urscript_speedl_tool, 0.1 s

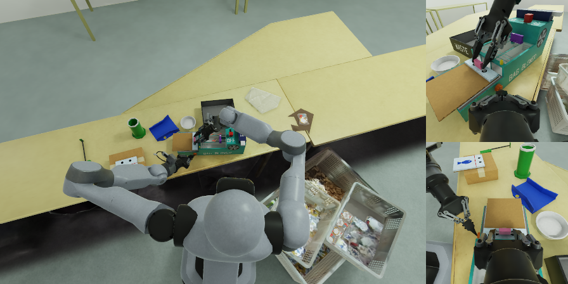R -109 1169 630, -64 76 -3, -4 1 100, 45. L -112 1216 544, 56 58 59, 73 0 -69, 0. Camera 1249, 0 89 46, 100 0 0

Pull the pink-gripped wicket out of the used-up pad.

speedl(in_tool([0.000, 0.004, 0.001, -0.05, 0.01, -0.01]), a=5) # right
rq_move(255) # right
speedl(in_tool([0.000, 0.000, 0.000, 0.00, 0.00, 0.00]), a=5) # left
rq_move(255) # left
